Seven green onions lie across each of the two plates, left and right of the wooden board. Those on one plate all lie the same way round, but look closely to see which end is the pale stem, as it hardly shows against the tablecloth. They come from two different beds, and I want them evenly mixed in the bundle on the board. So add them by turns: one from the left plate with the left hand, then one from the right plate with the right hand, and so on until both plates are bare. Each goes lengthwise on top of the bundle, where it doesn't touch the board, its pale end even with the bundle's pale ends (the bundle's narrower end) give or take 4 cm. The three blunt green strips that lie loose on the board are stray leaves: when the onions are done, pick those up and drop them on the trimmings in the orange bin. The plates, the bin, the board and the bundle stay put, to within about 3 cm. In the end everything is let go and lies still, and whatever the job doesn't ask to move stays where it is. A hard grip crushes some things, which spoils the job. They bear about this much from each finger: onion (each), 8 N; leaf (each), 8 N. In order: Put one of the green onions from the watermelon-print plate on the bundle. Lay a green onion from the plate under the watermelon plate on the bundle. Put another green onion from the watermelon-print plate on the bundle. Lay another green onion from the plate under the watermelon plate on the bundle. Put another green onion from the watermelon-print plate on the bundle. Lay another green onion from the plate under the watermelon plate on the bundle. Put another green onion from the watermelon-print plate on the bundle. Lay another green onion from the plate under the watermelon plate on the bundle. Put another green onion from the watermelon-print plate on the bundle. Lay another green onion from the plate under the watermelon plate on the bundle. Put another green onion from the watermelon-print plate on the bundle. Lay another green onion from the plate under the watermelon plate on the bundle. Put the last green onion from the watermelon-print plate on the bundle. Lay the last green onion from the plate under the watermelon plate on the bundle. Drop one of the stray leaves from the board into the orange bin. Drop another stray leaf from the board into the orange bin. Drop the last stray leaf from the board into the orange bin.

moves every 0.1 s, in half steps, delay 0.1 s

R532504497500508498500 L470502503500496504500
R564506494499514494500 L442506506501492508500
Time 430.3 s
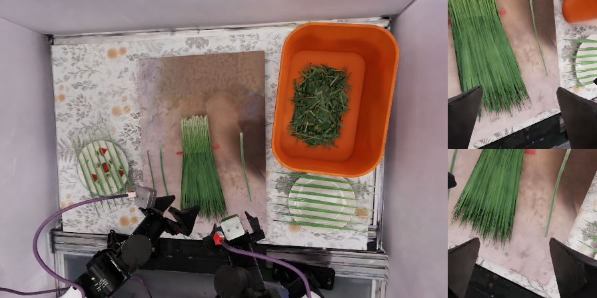C599 R479672191463566565592515537087 L448671203541566563589456488088

R615512489499526490500 L392510508502484516500
R657512487499536488500 L358510508504480522500
R683514484498542484500 L336508508505480528500
R691520479496542480500 L328514507503480532500
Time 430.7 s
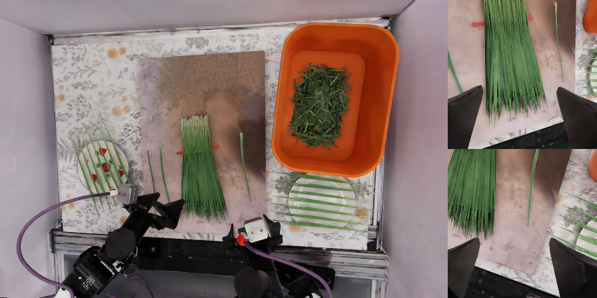C599 R499673190476567570597513520087 L430672206528568568592462500088

R686526474492540479500 L328520505499482534500
R680532470488536479500 L329526502495484535500
R656532471486530481500 L333526500493488535500
R634530475486522483500 L337524502493490535500
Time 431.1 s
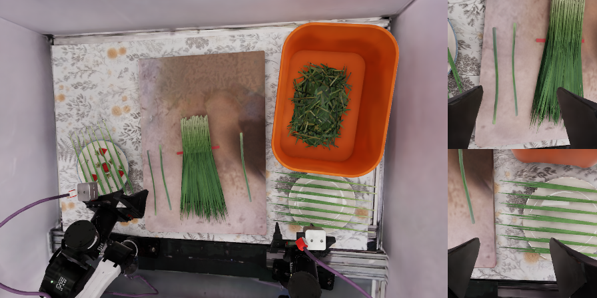C599 R530675188503569572599505491087 L400674208505571571595475518088

R595524481487510487500 L344522503491492533500
R571518485489504491500 L348520505491494531500
R535512491493496495500 L368516507493498529500
R514508495496492496500 L389516511492500525500
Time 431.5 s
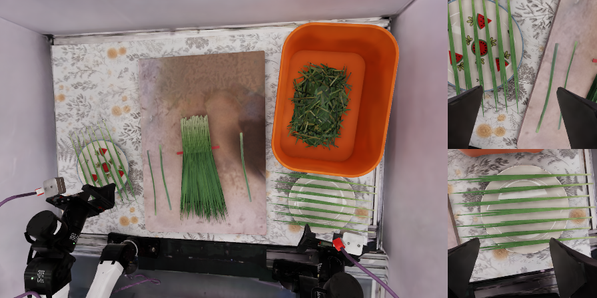C599 R545677185514572568598500480087 L373678208484574565594490534088

R498506498498490498500 L417508516496506520500
R494506501498492500500 L436500522502508518500
R496506500498494500500 L460492522505508514500
R496506500 L482486522509510509500
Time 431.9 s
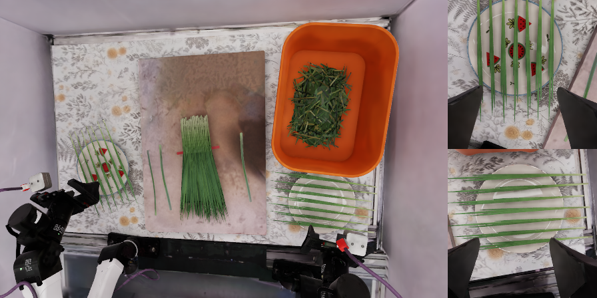C599 R545677185513572568598499482087 L361681207477576560593499536088

R496504500 L496484520509510505500
R498504500 L500486520508508503500
L500488518508506503500
L500486518508506503500
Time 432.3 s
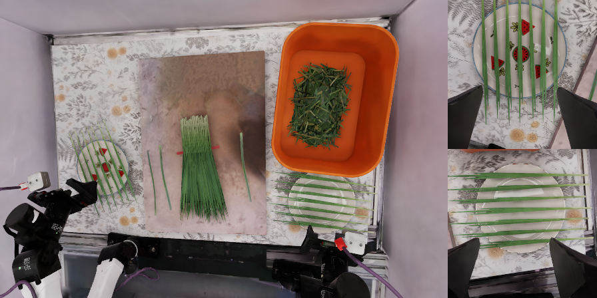C599 R544678185512573568599499484087 L361680208478576561594500534088

L498488516506504503500
L499492510
L499494506
L500494504
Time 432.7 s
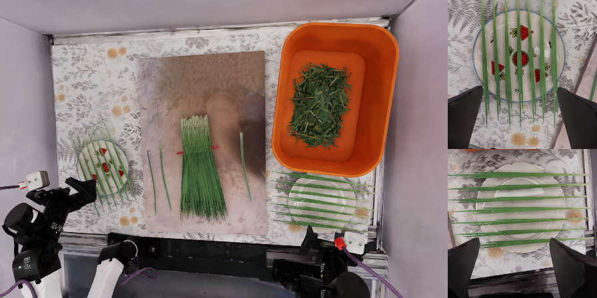C599 R544678185512573568599499484087 L360680210478574564595500533088

L500494502
L500496502
L500496500
L500496500
L500496500
L500496500
L500496500
L500496502
L500496500
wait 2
